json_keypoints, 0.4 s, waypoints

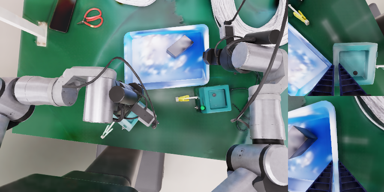R 458 -344 41, 21 27 -94, 9 -96 -26, 14. L 259 -89 135, -13 -22 -97, -85 52 -1, 11. Camera 310 -166 868, -3 7 -100, 10 -99 -7
{"right": {"points": [433.4, -377.1, 153.9, 456.6, -328.1, 45.5, 459.6, -360.3, 36.8]}, "left": {"points": [274.8, -61.7, 251.4, 245.9, -80.5, 135.4, 272.4, -96.8, 135.6]}}

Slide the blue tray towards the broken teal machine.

{"right": {"points": [444.0, -403.8, 148.5, 469.6, -361.0, 38.9, 471.1, -380.2, 33.6]}, "left": {"points": [273.5, -87.5, 200.8, 244.2, -103.4, 85.1, 258.6, -117.2, 85.1]}}
